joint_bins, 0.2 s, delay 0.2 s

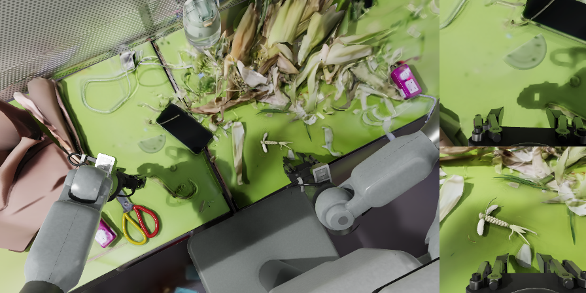R joints 12 42 -97 132 104 27 78, 350 -158 8, 59 -5 -81, -9 -100 0, 41. L joints -51 -38 115 -92 -87 34 15, 495 276 52, 19 -25 -95, -68 -73 6, 63. Camera 235 129 1230, 19 -9 -98, -43 -90 0

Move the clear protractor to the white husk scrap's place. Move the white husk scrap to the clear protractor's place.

128 128 128 127 128 128 127 120 136 112 129 152 153 92 161 181
